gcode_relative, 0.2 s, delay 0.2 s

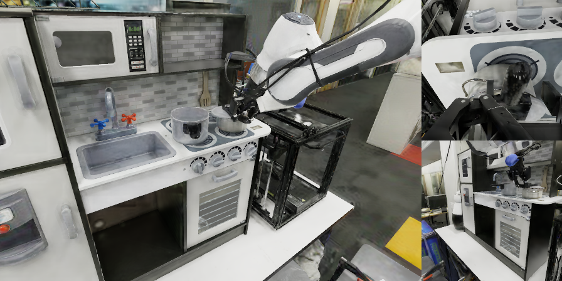R 607 -42 595, 46 -10 -88, 23 97 1, 58. Camera 115 531 916, 65 -58 -48, -65 -76 4

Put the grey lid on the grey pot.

G91 G1 X0.1 Y0.2 Z0.3 A0.0 B0.0 C0.0 S57.2
